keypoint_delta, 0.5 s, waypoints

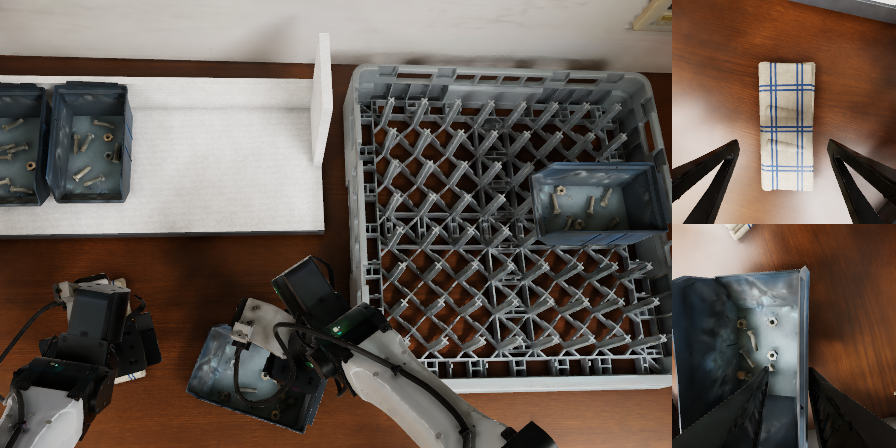R 13 899 118, -37 93 0, 31 12 94, 40. L -223 915 135, -14 93 34, 96 3 30, 91. Camera 953, 10 94 33, 99 -10 0

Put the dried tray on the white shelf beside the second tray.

R530430505488501534506491537 L501459493517493497522497538
